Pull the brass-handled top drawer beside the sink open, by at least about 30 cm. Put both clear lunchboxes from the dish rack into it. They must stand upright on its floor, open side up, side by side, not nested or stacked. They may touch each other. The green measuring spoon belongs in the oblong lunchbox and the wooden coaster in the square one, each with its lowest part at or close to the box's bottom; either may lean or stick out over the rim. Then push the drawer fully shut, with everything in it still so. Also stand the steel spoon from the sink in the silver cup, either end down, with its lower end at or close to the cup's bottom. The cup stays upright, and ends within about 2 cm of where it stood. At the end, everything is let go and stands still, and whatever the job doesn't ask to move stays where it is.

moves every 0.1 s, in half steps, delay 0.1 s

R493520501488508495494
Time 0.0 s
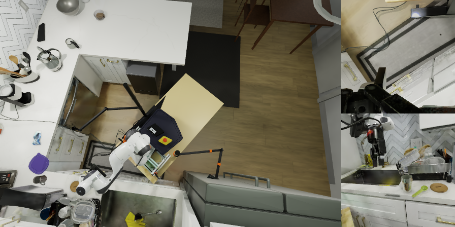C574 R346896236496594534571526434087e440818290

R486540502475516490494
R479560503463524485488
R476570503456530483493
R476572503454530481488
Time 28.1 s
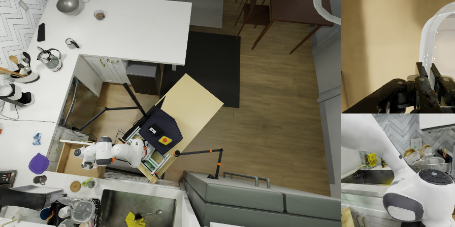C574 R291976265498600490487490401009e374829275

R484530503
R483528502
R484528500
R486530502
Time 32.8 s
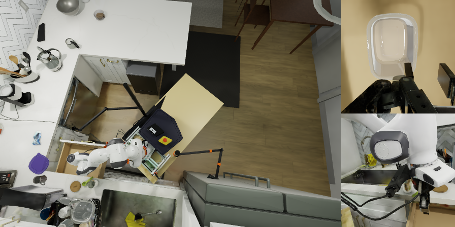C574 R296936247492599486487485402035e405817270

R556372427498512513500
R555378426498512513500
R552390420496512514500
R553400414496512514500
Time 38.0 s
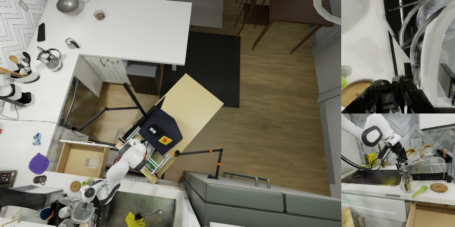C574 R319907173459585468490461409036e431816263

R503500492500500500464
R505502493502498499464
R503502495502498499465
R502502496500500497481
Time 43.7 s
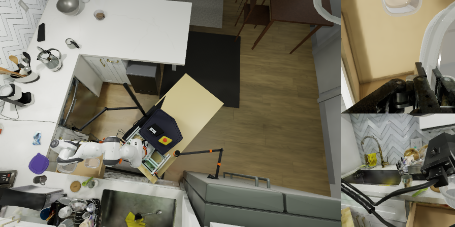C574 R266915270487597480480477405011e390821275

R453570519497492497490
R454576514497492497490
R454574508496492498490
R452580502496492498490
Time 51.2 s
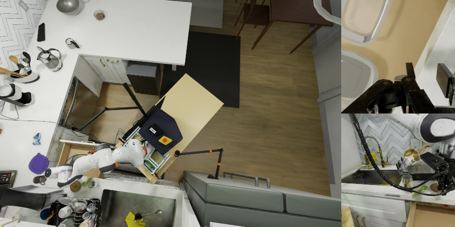C574 R277933225512599493532490406032e378828261

R558494476524468487500
R548494485522472489500
R547492481522472489500
R541492480523472490500
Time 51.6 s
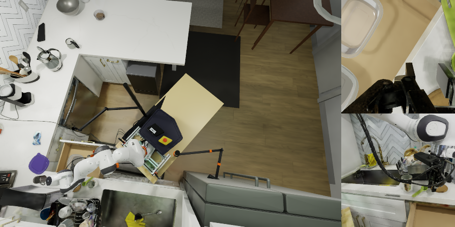C574 R287933218519598501544493411032e379828259

R535490483523472490500
R518490493519480494500
R510490496517482496500
R503494503517484496500
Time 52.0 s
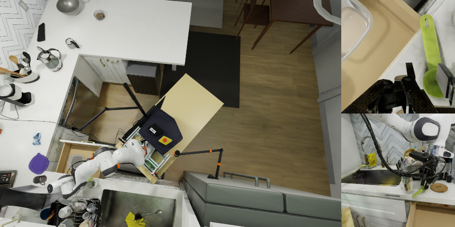C574 R295933212524597510555494417032e381828256

R501494504517484496500
R498496501517486498500
R493498501516488500500
R491498502516488500500
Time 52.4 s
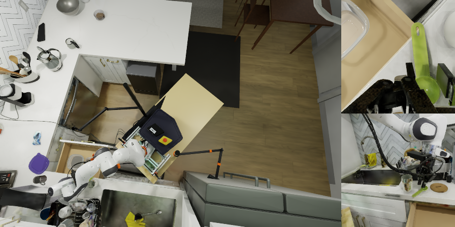C574 R299933210526596513560495420032e381828255

R490498504516490500500
R490498504516490500500
R487498506514492498500
R481498509513494499500
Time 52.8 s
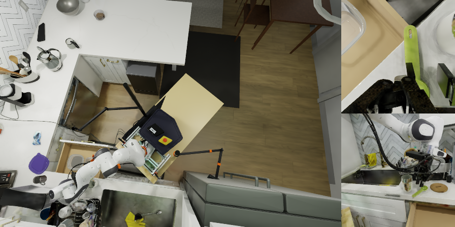C574 R301933208527595516564495423032e381828254

R476498513514496501500
R473498515513496502500
R473498515513496502500
R475496514513498502500
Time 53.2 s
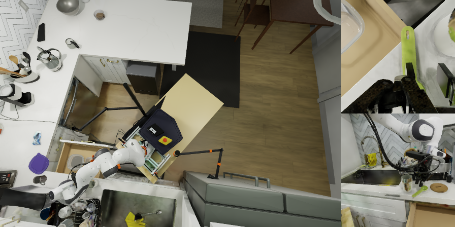C574 R302933208527595518565495424032e381829254

R477496510510498502500
R483498504507500502500
R490498501
R497498500
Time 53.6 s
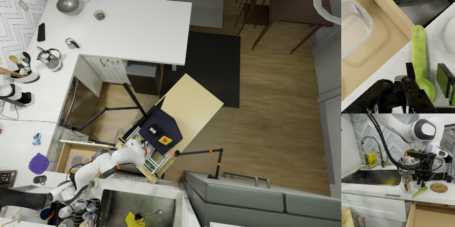C574 R299933210526594522567499425032e379830253

hold
R501496502
R503498503
R503498503
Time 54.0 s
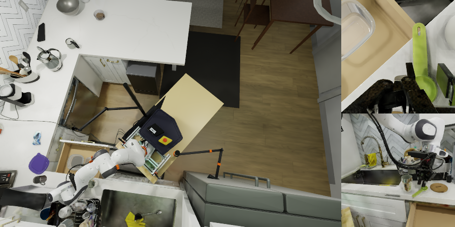C574 R298933209526594523566500425032e378831252

R503498503
R503498503
R503498503
R503498503
R503498503
R503498503
R503498503
R504498502
R504498502
R504498502
R504500502
R504500502
R504502502
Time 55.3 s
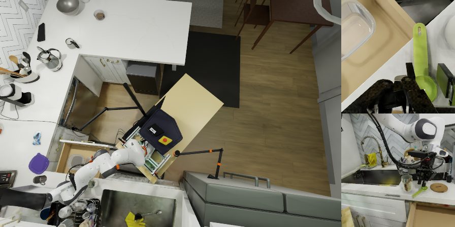C574 R298933209526594523566500425032e378831252

R504502502
hold
hold
hold
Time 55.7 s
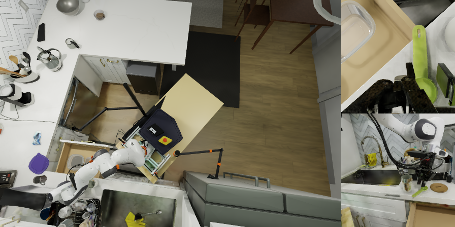C574 R299933210526594523566500425032e379831252

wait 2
R502528499
R506556500
R506566500
R506566500
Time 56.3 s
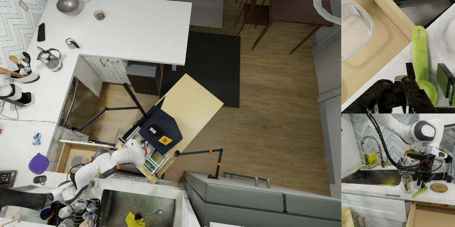C574 R300936210526594523566500425032e379830253

R500554500
R496542498
R492532497
R489526496
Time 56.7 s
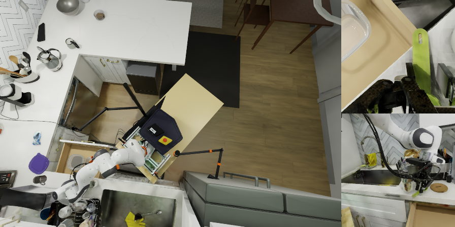C574 R302942211527594523566499425032e378831252

R488520495
R486518493
R486516493500502503468
R486516493500502503468
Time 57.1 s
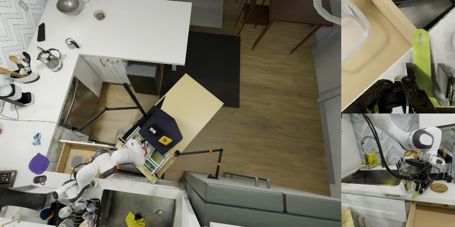C574 R302943211526594523566499425031e378831252

R488514495500502500469
R490512495500502500481
R490512495500500500481
R490512495500500500481
R490512495
R490512495
R490512495
R490512495
R486478493
R484444490
R472426498497508503490
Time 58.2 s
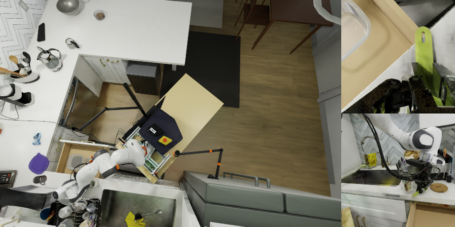C574 R301943211526594522566500425019e378831253

R463412509497514505490
R451424532492526509490
R446438550489534512490
R463456543489528509490
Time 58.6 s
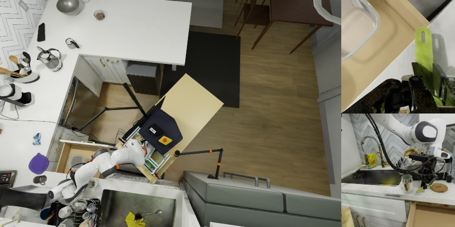C574 R293934214522596519558503419019e378830254

R462468541485532510490
R459474538482536513490
R471478528484530512490
R468476536482534513490
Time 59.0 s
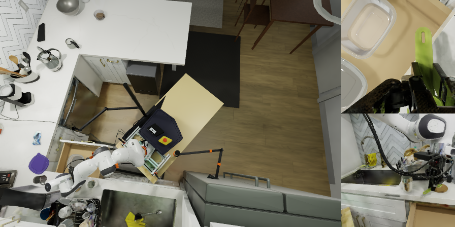C574 R284932221517598513547503412019e378829257

R465474542482536516490
R478474533484530512490
R477478541484532512490
R477482544484534512490
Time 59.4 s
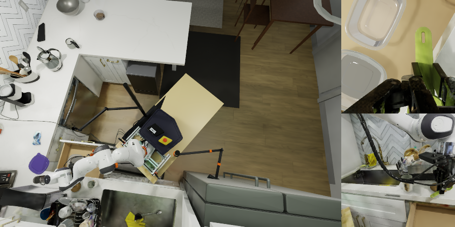C574 R276932228511599506533502406019e378829260

R482498550484534509490
R491512556487532503490
R510532555490526495490
R525548550492520488490
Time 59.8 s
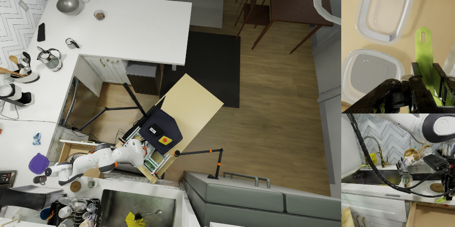C574 R272934237507600501518499402019e377829263

R525542531494514490490
R528550523495508486490
R533556519498504483490
R541564523497502479490
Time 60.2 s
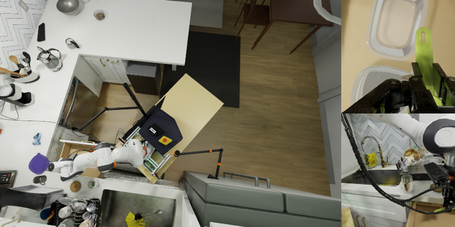C574 R275942245513599501512500401019e375830264

R545570527499500477490
R546572529499500474490
R546572531499498474490
R534546521499496480490
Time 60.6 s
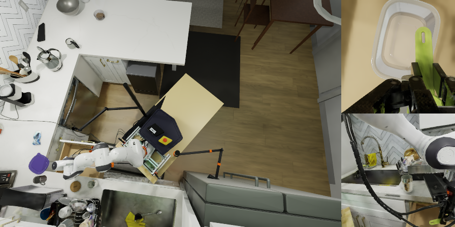C574 R281955249523597503511501401019e371833264

R526550515498496486490
R522554510498496486490
R520564511499496487490
R514548509498496491490
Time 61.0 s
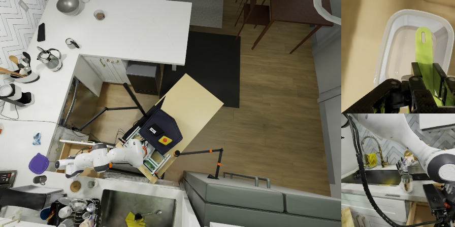C574 R286965252531595505511501401019e366837263

R504556507498496494490
R495564504
R493570501
R490560501
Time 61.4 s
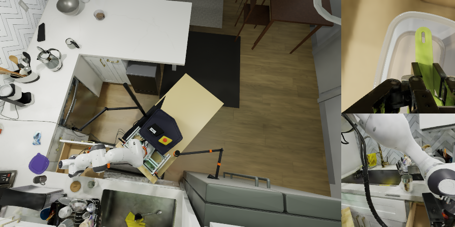C574 R288976253534594506512502401019e362842262

R490554498
R489544496
R488534495
R486528493494498500490
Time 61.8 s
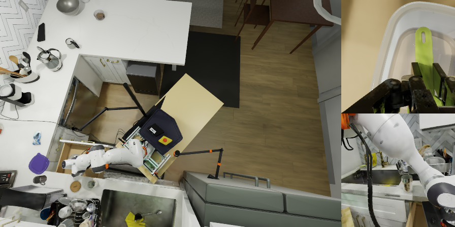C574 R289986254534594507512503401019e358847261

R486522493494498500490
R485518492494498500490
R486514491494500500490
R486512491493500501490
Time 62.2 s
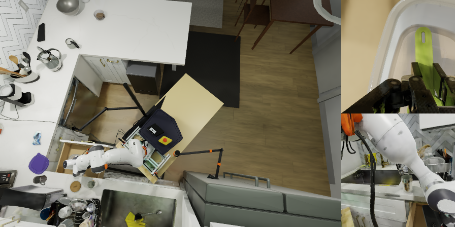C574 R288991254534594507513503401019e356850261

R486512491493500501490
R488510489493500501490
R489506491493500498490
R488500489493500498490
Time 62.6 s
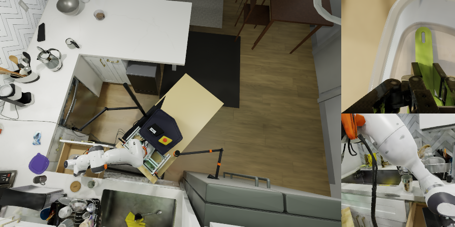C574 R288993255534594507513503401019e355851261

R488498489493500498490
R491498489493500498490
R492498491493500498490
R494498490493500498490
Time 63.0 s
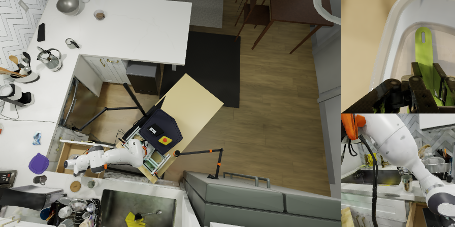C574 R288993254534594507513503401019e354852261

R495498491493500498490
R496498495
hold
hold
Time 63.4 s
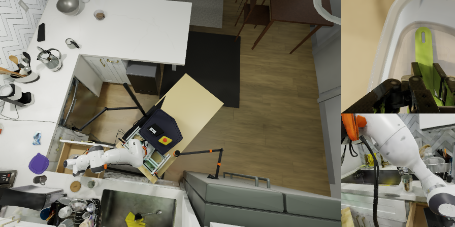C574 R287993253534594504513500401019e354852261

hold
hold
hold
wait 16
R501498502500500500514
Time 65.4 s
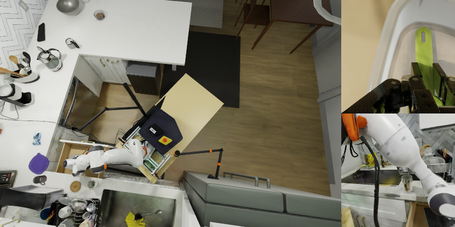C574 R287993253534594504513500401019e354852261

R503498500500500500509
R503498500500500500509
R501500502500500500505
R504514502
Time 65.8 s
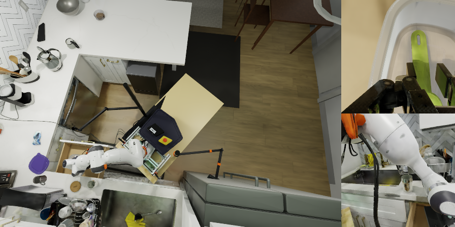C574 R286991253534594504513499401029e354852261

R504514502
R501512502
R500508500
R500508500
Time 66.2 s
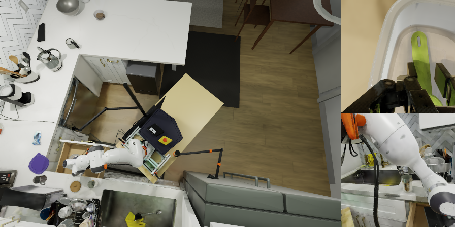C574 R287992253535594504513499401028e354852261

R500508500
R500508500
R500508500
R500460500501500502506
R500414500501500502506
R502372496498502504509
R506344492495504507500
R517338483488510513500
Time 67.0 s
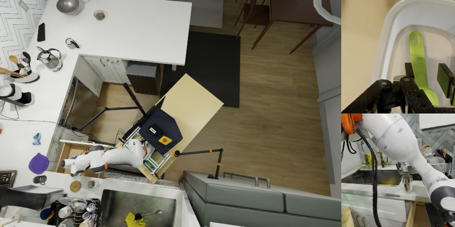C574 R285985253533594504513499401035e357848261

R527346474480516520500
R538362467474522525490
R539376463471524531490
R542384463469524535484
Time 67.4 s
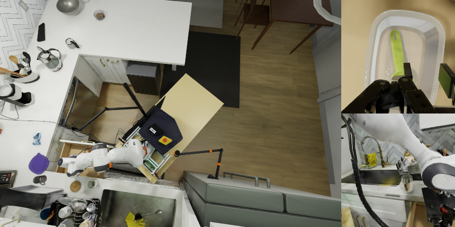C574 R285966248524597492505491401032e368835264

R542388460468524536493
R541388459468524536488
R541386459468524536494
R537388457469522535489
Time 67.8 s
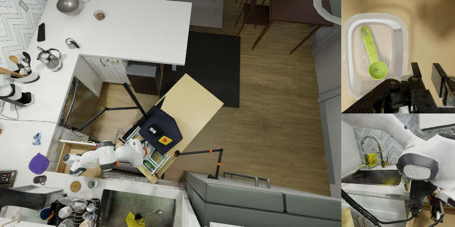C574 R288953241504596474495474404017e384825267

R534390454472520535494
R525400446475518532490
R517410437477514531495
R505424424480508526493
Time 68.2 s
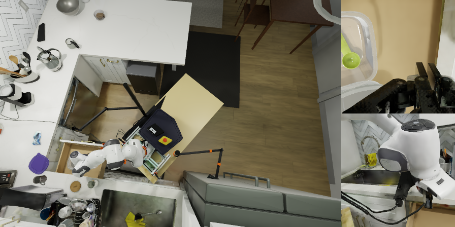C574 R290940234485591460489459410007e397818269

R495438412484504522500
R492454430489500515500
R484464427492498512500
R473468420494496511500
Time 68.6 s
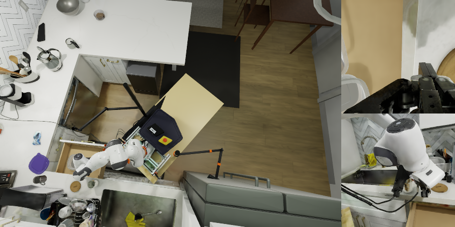C574 R290934223475586454490451413002e402817268

R469470421494494511500
R457478408495492510490
R446486401497490505498
R438494395497488505498
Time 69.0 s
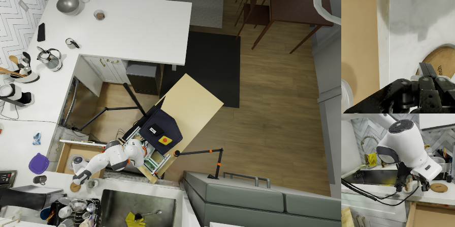C574 R288932214473584453494449414001e401818266

R446494417498492504500
R443498417500492503500
R445498413500492503500
R443494407501490502500
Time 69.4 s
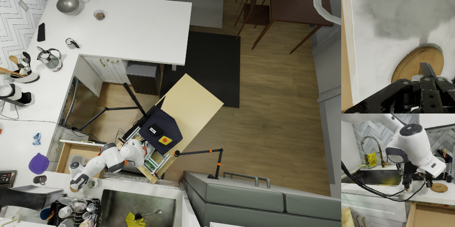C574 R283934203475583451499449414000e394820263

R449492417501492502500
R451492423501492502500
R456490432501492502500
R459488438501494502500
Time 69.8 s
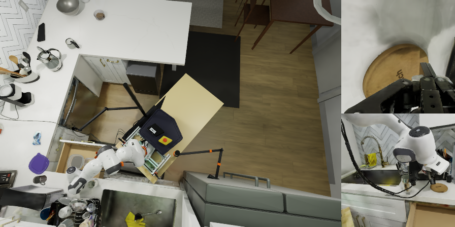C574 R278936193476583450502449414000e387824259

R464486444501494502500
R468486448
R472484456
R474484461500496500500
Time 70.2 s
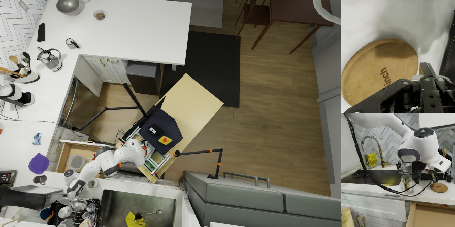C574 R275937188477584450504450414000e384826257

R476482463
R478482463
R478482463500494500500
R481482466
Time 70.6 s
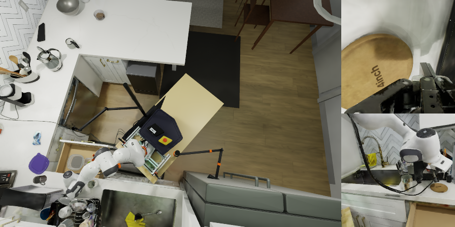C574 R273937185477584450505450414000e382828255

R485482471
R487482476
R490480479
R492480478
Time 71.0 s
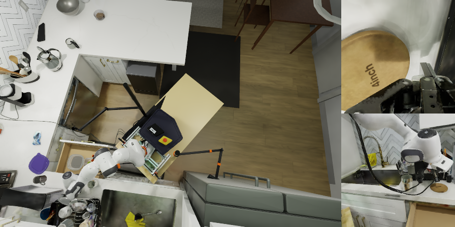C574 R272937184477583450506450414000e381829255

R493478480
R493482482
R494488490
R496496498
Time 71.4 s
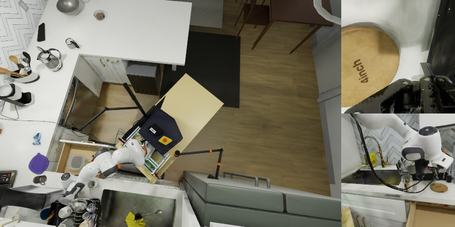C574 R271935181478584450507450414000e380829255

R497502503
R498504504
R500502503
hold
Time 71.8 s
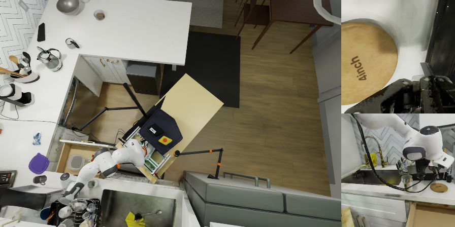C574 R271935181478584450507450414000e380829255

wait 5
R502514499
R500528497
R500540497
R499548498
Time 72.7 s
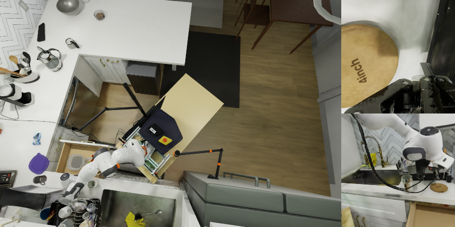C574 R271936181479584450507450414000e379829254

R496544498
R493536498
R492524499
R490514498497502505500
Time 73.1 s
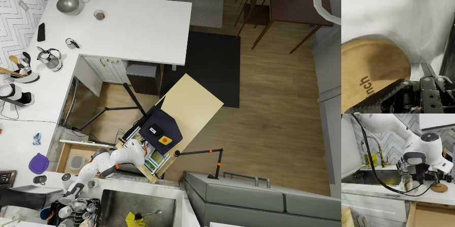C574 R272943181481585451506451413000e377831254

R489506515497502505500
R488506532497502505500
R487506546497502505500
R491506556
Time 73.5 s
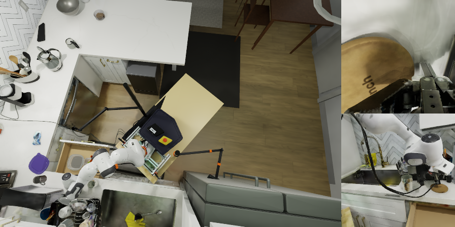C574 R270943183480585451507451413000e376832254

R496506559
R503506558
R509506562
R513506563
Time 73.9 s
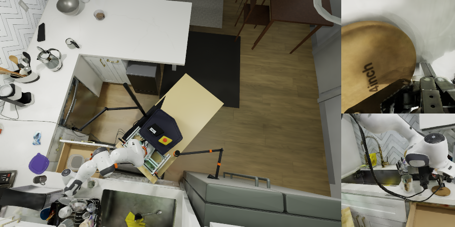C574 R267943191478584451507451413000e375831256

R515506566
R518506569
R522506553
R524506537
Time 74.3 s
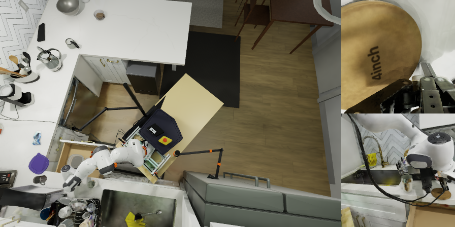C574 R265943198478584450507451413000e375831259

R527506522
R527506513
R525484507
R521460500
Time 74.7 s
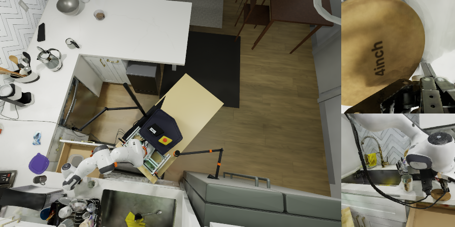C574 R265943201478584450507450413000e376830260

R520430511494502500500
R520406525490504501500
R521418548477510501500
R525440566466516503500
